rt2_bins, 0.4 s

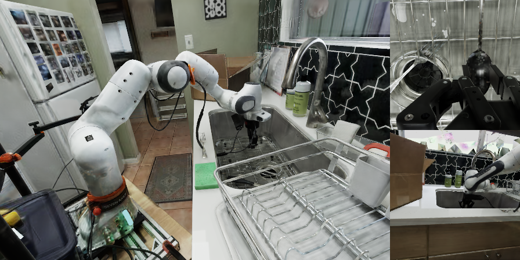R 712 -155 111, 1 0 -100, 73 69 1, 31. Camera -113 -626 683, 60 67 -44, 70 -70 -11

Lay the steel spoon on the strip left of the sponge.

0 111 137 176 127 128 71 255
